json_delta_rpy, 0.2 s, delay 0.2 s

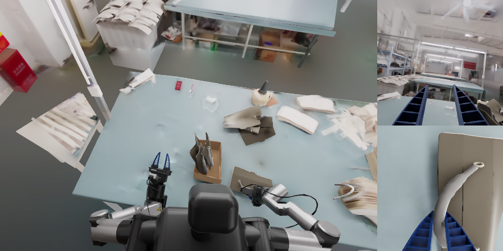R 284 -346 68, 27 16 -95, 94 -25 23, 16. L 393 194 370, 88 -15 46, -24 -96 16, 40. Camera -89 46 1387, 56 2 -83, 4 -100 1

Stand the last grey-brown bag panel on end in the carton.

{"right": {"position": {"x": 0.6, "y": 18.7, "z": 35.4}, "rotation": {"roll": 5.9, "pitch": -2.7, "yaw": 0.9}, "grip": 0.00}, "left": {"grip": 0.40}}
